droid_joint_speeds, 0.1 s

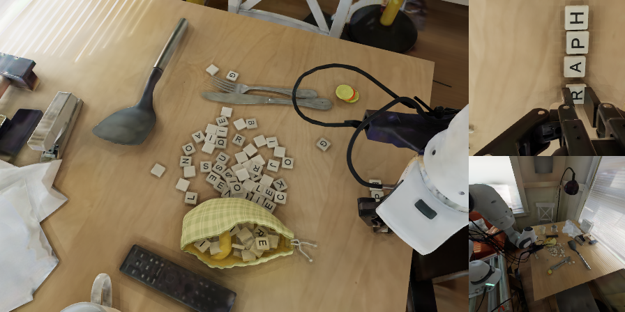R joints -7 17 10 -153 -21 169 -66, 399 54 16, 0 -1 -100, -100 0 0, 17. Camera 620 214 539, 4 -45 -89, -100 -7 -1

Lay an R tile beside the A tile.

[-0.05, 0.01, -0.01, 0.02, 0.01, -0.01, -0.06, 1.00]
